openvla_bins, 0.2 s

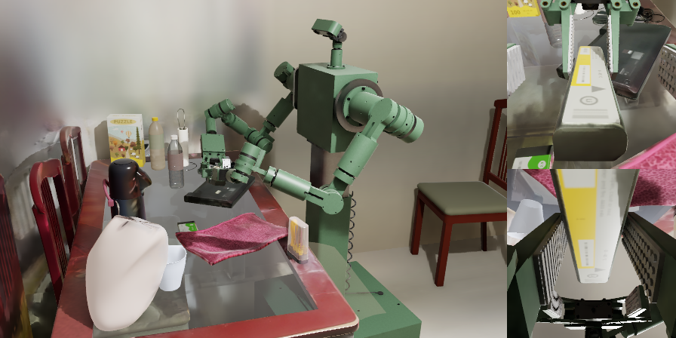R -146 36 1924, 12 78 -61, 97 4 25, 39. L -127 15 1850, -24 -3 97, 97 4 25, 83. Camera 878, 0 -94 -34

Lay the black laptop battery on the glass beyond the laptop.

117 135 132 134 140 127 0 128 128 128 128 128 128 255
